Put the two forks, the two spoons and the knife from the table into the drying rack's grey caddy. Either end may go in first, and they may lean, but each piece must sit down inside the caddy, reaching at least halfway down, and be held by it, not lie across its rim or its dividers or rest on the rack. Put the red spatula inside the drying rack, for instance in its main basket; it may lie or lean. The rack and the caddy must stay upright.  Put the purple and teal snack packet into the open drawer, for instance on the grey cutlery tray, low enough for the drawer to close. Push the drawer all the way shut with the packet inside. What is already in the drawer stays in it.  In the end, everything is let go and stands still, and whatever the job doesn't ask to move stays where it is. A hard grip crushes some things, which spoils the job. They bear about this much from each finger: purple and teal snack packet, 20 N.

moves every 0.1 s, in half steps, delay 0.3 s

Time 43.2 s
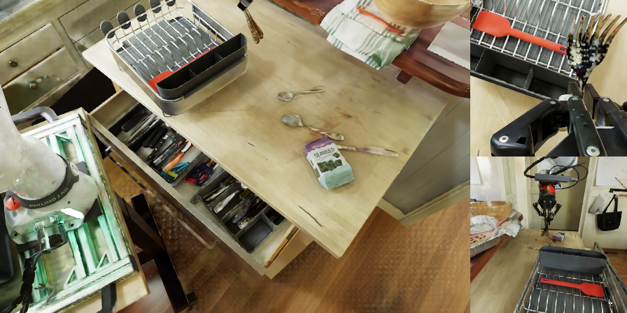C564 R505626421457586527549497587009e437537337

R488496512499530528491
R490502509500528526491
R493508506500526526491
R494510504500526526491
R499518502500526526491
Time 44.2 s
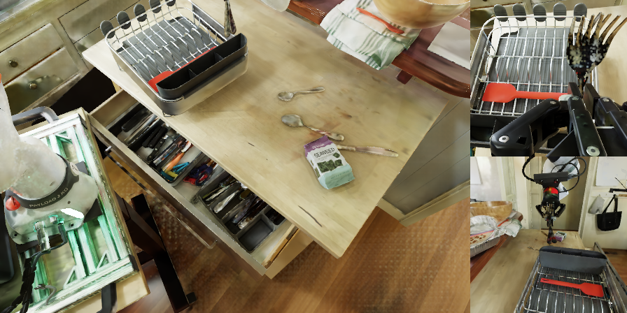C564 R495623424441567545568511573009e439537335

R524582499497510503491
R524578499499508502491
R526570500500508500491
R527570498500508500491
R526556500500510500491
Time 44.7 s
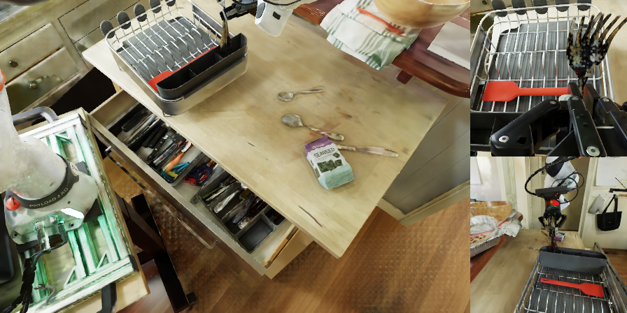C564 R494636422439565545569516571009e442540336

R526552500500510500491
R526548500498510499491
R526544500498508499491
R523542501498508499491
R523540501498508499491
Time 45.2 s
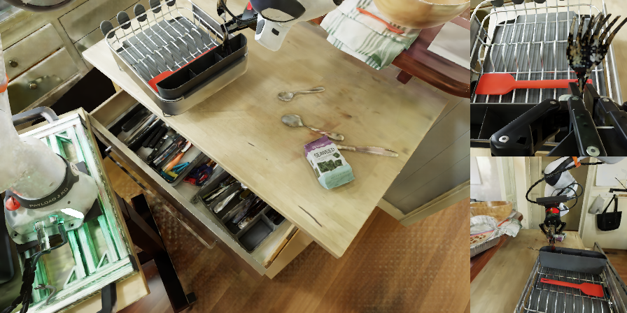C564 R494644421439564546569515571009e445542337

R523540501498508499491
R523540501498508499491
R523540501498508499491
R523534501498508499491
R523528501498508499491
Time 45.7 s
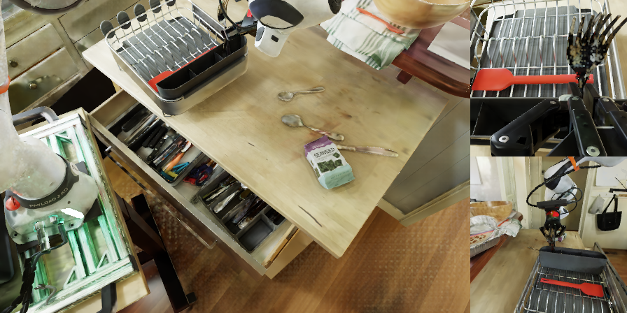C564 R494648420439565546569515571009e446544338

R523524501498508499491
R524520504498508499491
R520516504499508502491
R516512504499506502491
R511506505
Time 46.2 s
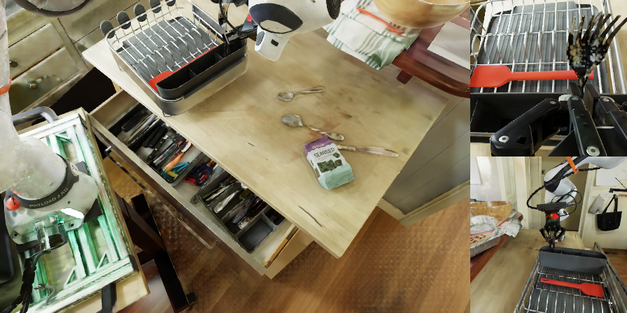C564 R495651420439565546570515570009e447545338

R507500505
R504496506
R502494505
R501496503
hold
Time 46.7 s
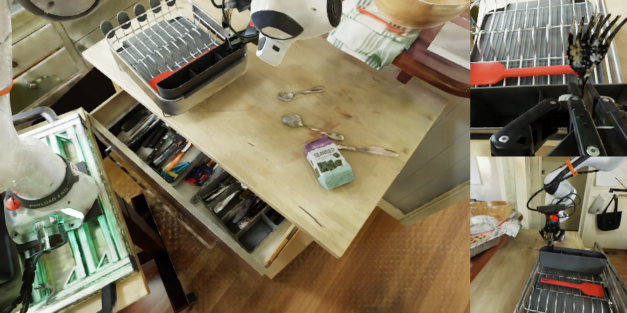C564 R497654420441565548571515568009e449546338

hold
hold
hold
hold
hold
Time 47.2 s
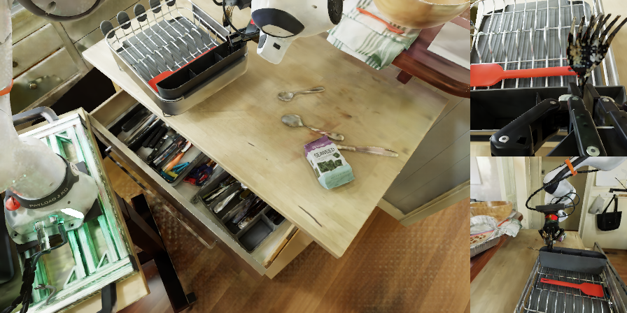C564 R498653421441565548572515568009e449546338

hold
R499498497500500500520
R499498497500500500520
R499498497500500500520
R499498497500500500511
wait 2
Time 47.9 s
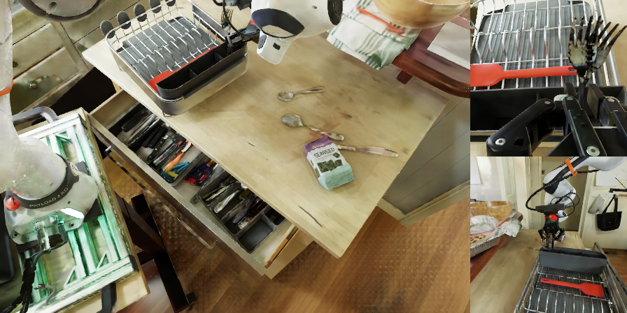C564 R498653421441565548572516568021e449546338

hold
hold
hold
hold
hold
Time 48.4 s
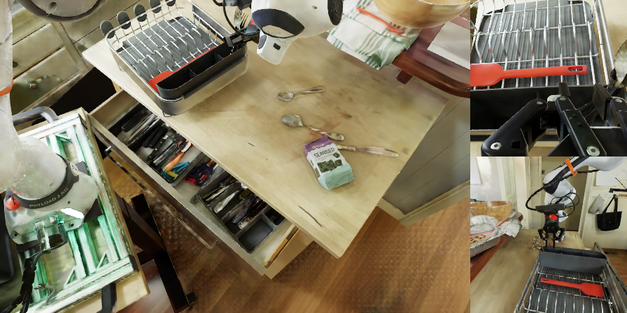C564 R498653421441565548572516568029e449546338

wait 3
R518478484
R535458469
R557448453496496494500
R568448442492494488500
R556464454492494488500
R556478454487492484500
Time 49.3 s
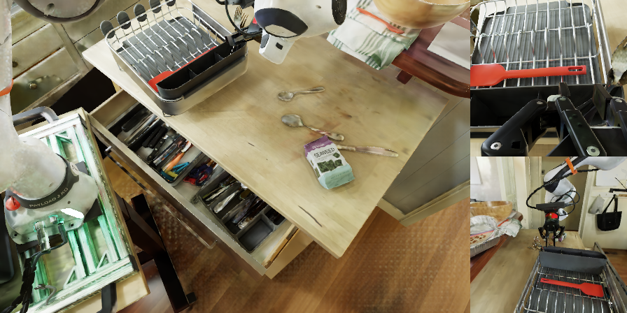C564 R500650419441564548572515568029e449546337

R560492452485490478500
R563498449483488478500
R569506445483488473500
R575512441481486468500
R568518447482484471500
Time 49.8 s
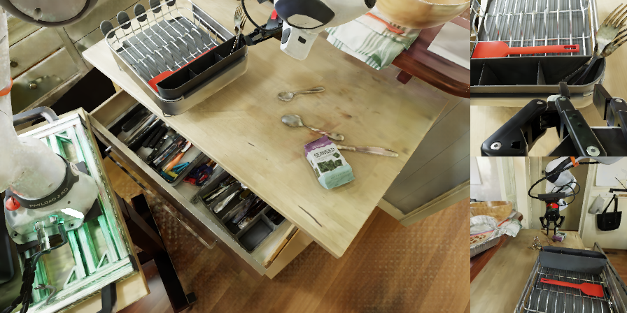C564 R511643409445572543571512570029e449545334

R572528448484482467500
R574538449483480462500
R565538460486482466500
R565548460483480464500
R564556458482480462500
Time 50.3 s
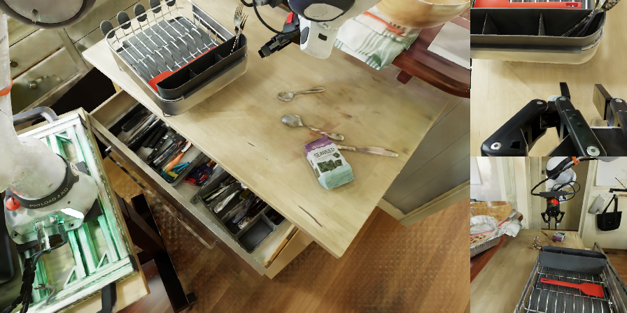C564 R523644398455584532568509572029e449545334

R554554464484480467500
R552562464483480464500
R557568459482478462500
R544558469485480470500
R545562467484480467500
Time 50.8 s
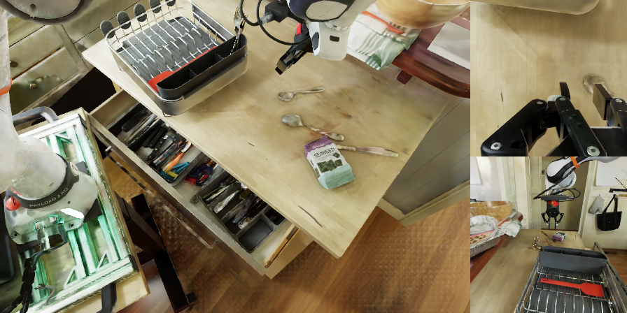C564 R533649390469593521565504576029e449545335

R552566464479478463500
R561574459478476456500
R558578460474474454500
R558580462474474454500
R552576466475476457500
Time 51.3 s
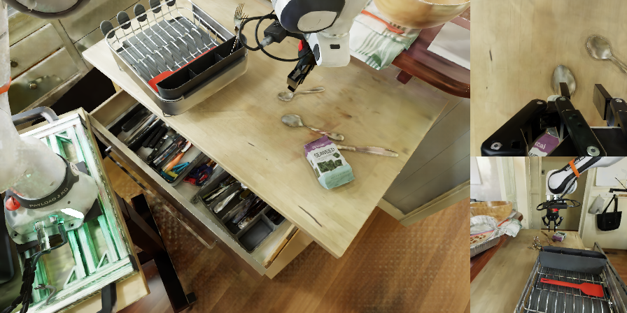C564 R543659382489599507559500581029e448545338

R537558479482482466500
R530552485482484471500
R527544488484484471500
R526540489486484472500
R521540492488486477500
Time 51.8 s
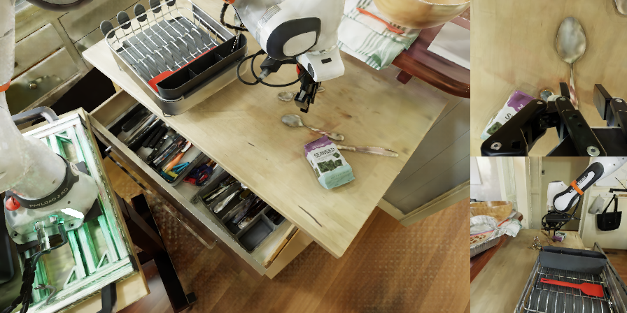C564 R553671375513599494549499587029e448548342

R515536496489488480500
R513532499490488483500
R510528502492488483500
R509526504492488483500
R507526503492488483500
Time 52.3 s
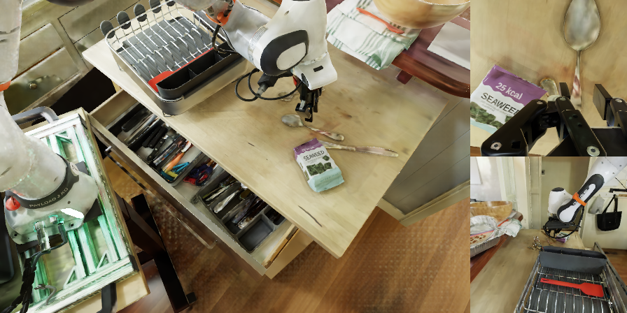C564 R557677372526596487544500590029e448550347

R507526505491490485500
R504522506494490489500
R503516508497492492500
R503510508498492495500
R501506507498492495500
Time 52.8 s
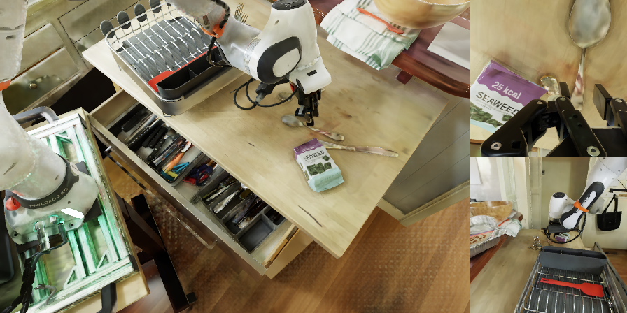C564 R558681371534593484542500591029e448553350

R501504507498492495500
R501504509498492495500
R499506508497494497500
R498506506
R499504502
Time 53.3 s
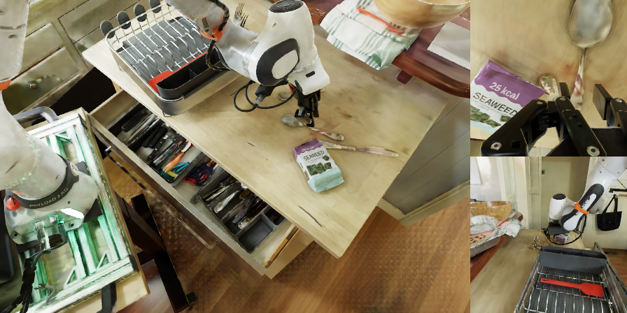C564 R559682371536592484541500591029e448554352

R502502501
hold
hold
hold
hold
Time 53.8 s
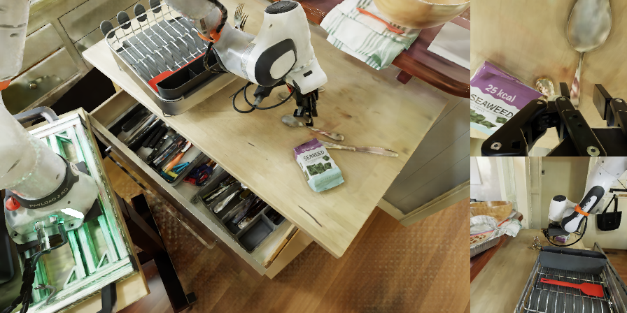C564 R559683372537591484538501592029e448554353

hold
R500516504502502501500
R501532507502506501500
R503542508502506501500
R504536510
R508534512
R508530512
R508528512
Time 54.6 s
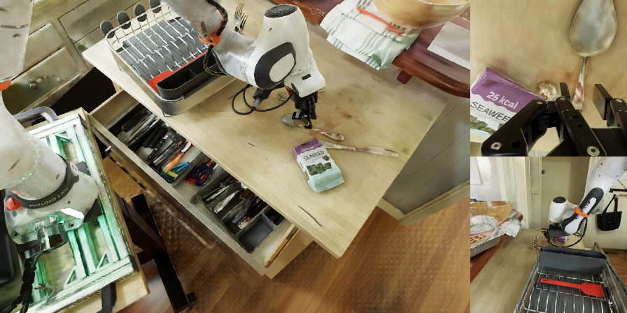C564 R558686371537591483540501591029e448556354

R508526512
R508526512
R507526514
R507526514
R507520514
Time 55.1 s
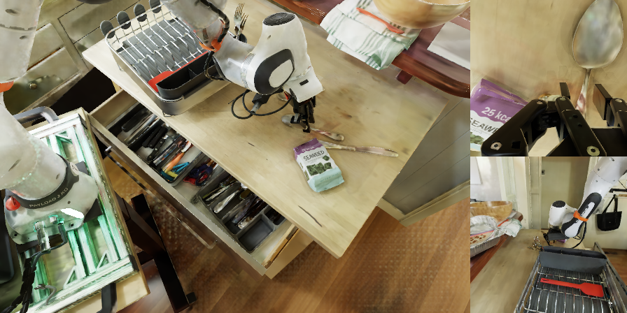C564 R558690371537591482541501591029e450559355

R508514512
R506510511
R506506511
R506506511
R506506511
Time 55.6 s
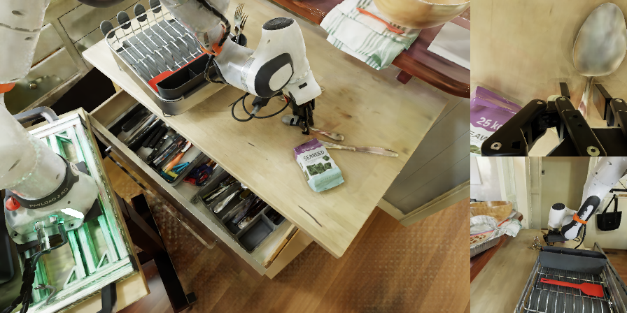C564 R558693371537591482541502591029e450561356

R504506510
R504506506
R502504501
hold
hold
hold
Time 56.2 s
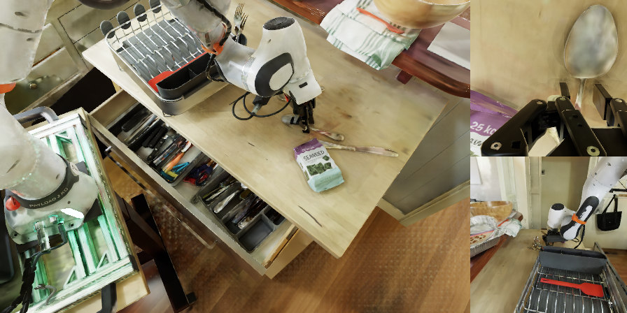C564 R559694373537591483541500591029e451562356

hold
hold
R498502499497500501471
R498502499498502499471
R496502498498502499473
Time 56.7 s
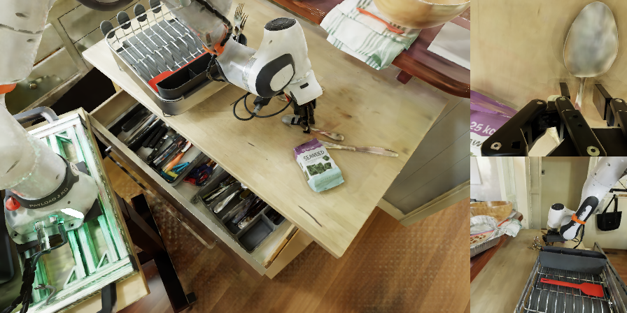C564 R559694373537592484542499591029e451562356

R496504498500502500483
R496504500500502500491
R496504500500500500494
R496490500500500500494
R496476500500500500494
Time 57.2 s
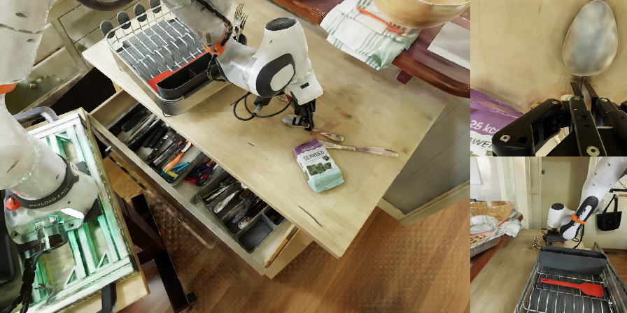C564 R559694373537592483542500591006e451562356

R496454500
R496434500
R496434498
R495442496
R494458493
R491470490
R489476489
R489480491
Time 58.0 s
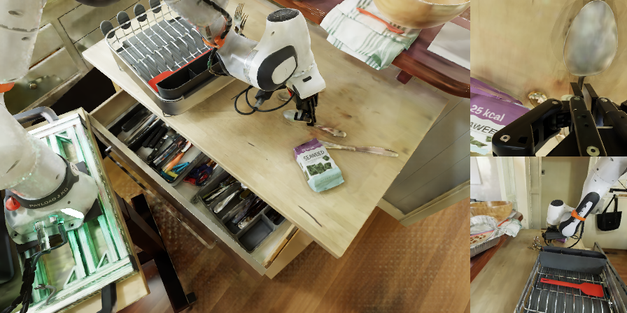C564 R560689374537592484542499591006e450559355

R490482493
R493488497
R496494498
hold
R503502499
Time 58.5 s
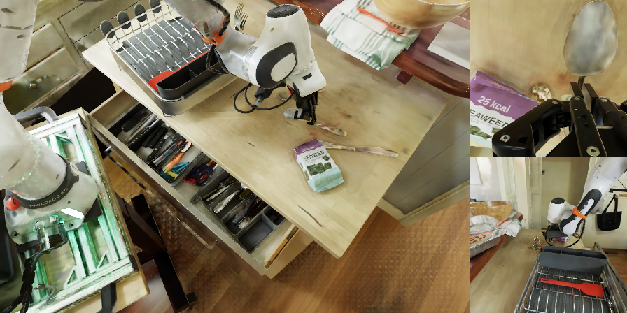C564 R559686373537592484542500591006e449557354

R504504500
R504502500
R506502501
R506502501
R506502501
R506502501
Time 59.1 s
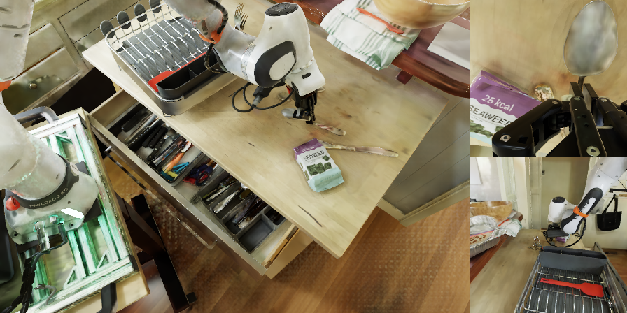C564 R558685373536592484542500591006e448556354

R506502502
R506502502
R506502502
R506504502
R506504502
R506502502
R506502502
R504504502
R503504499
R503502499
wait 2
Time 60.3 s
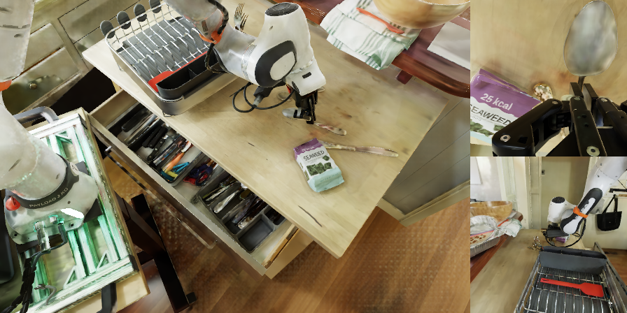C564 R559685373537592483541500591006e448556354

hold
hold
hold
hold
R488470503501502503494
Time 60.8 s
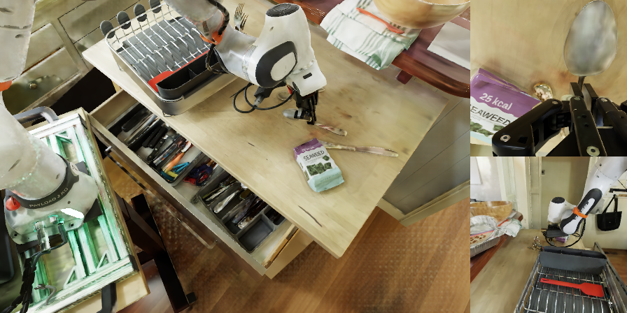C564 R559685373537591483541500591006e448556354

R479438504502500505494
R447406506508500512494
R415380510512500518494
R378374511518498525494
R386406508516496524494
R369414505519496528494
R356422506523496532494
R339420510527494538494
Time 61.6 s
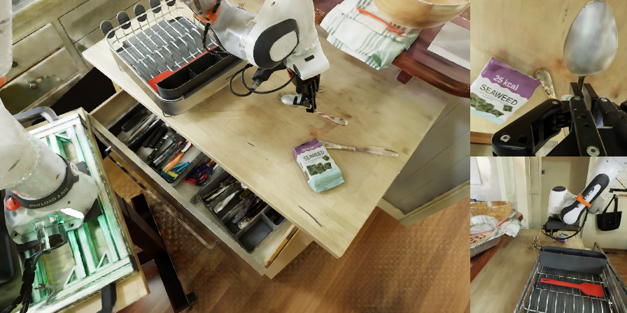C564 R554671375533593486544498590006e443547348

R369436507522494529494
R378440507521494528494
R384448507521494528494
R378452511523494532494
R401464508520494524494
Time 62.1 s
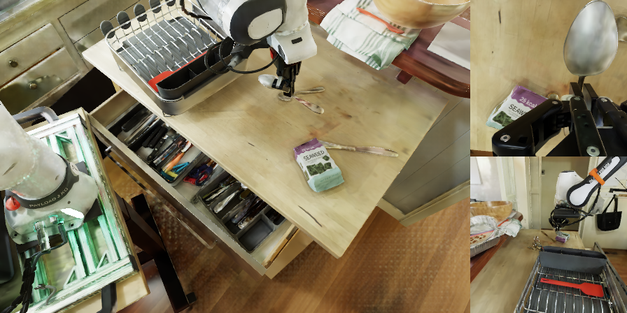C564 R537657377518598497545495589006e432534336

R400460510520494524494
R394460509522494525494
R383454513522494529494
R402462510521494522494
R399458511521494522494
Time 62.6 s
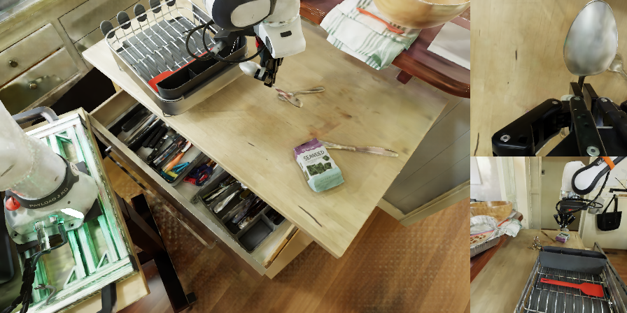C564 R523650378504600506547493588006e425529329

R393458511522496525494
R382456513525496528494
R402464510521496522494
R402462510521496522494
R395460512522496525494
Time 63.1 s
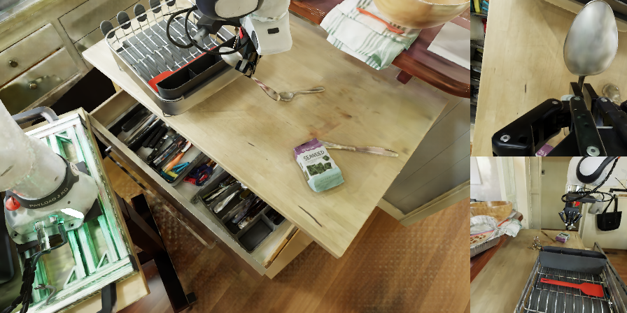C564 R511644380492599514548491587006e419526323

R384456516525496528494
R403464513524496521494
R401464512524496521494
R395462512525496524494
R385458514527498529494
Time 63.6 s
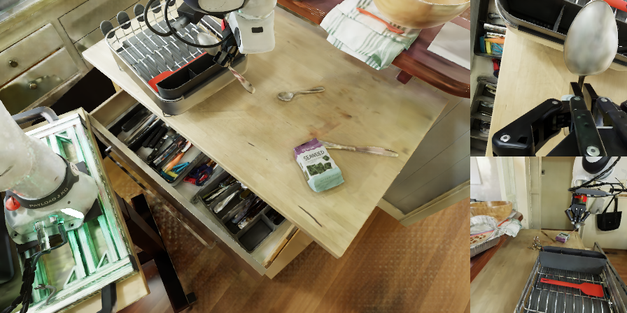C564 R495637382476594525550490586006e413523317

R408466511524498521494
R407466510526498522494
R399466511528498525494
R395464512529498528494
R395466512531500530494
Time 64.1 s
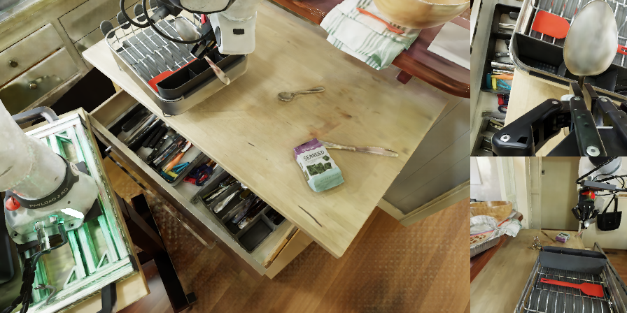C564 R481631384464587533552489585006e407522313

R398466511531500530494
R407474510531500529494
R417480510530500526494
R435492509527500523494
R449500508526500522494
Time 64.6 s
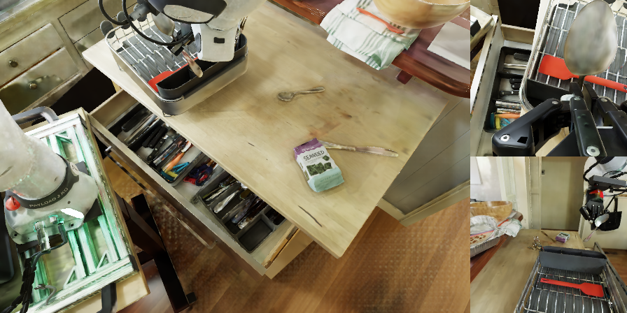C564 R468626386452577542554488583006e404522309

R466526507522500516494
R482550507517500512494
R492576508512500507494
R501592509509500504494
R502574510507500503494
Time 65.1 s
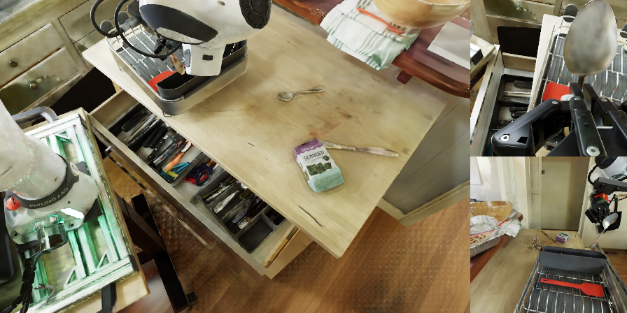C564 R459626386443564551556486581006e404522308

R504572510508500501494
R506564511508502501494
R508558512509502499494
R506544511509502499494
R506538511507502499494
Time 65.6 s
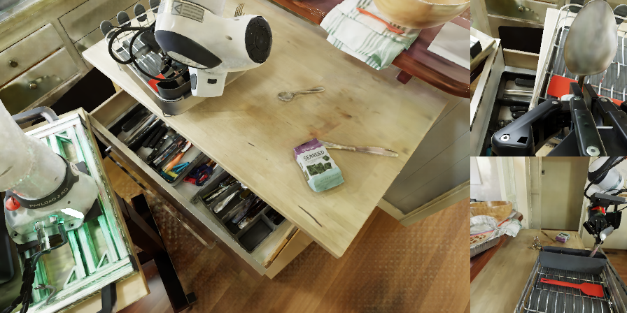C564 R459640386440562551556487582006e412523315

R508532512507502499494
R508528512507502499494
R508526512507502499494
R506526511507502499494
R506524511507502499494
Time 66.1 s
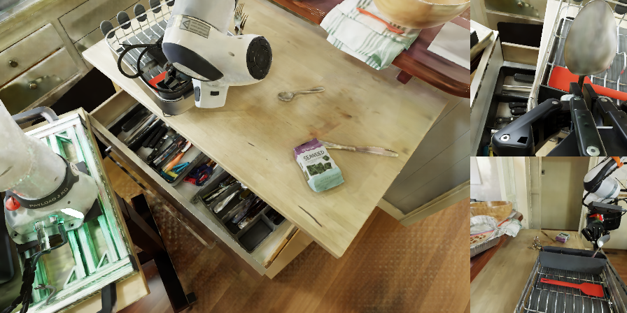C564 R460648386440562551556487582006e418525320

R506524511507502499494
R506522511507502499494
R506518511507502499494
R504512510507502499494
R504506510507502499494
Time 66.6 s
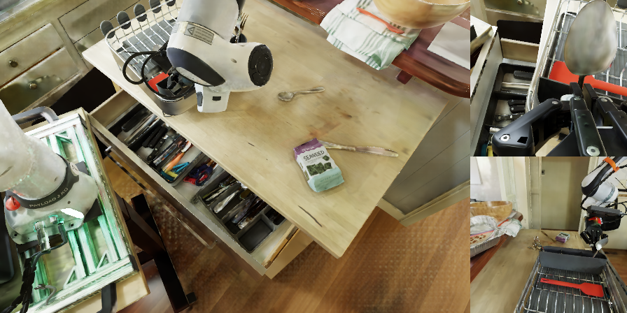C564 R461652386440562551556487582006e420526322

R503504512508502497494
R502502512508502497494
R502502512508502497494
R501502509505502498494
R498504504
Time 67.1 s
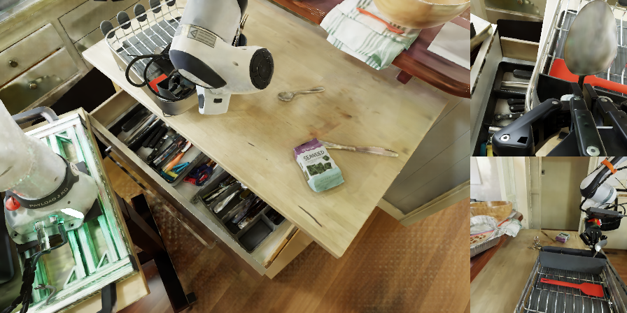C564 R461653386440561551556486582006e422526323

R497502501
R496502500
R496500500
R496500500
R494500498
